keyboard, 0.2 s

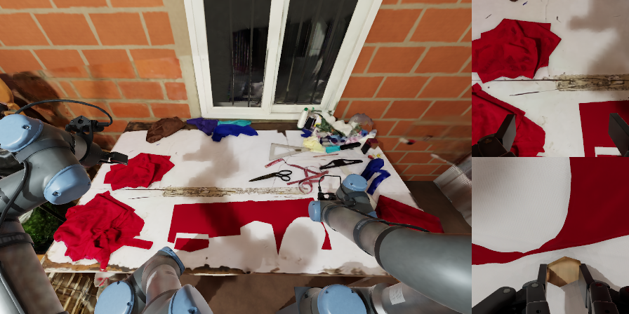R 448 910 416, 0 100 -1, 13 1 99, 32. L -435 505 442, -1 87 50, 100 1 -1, 87. Camera 939, -1 74 68, 100 1 0

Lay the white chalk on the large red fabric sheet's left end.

R> r23 x31
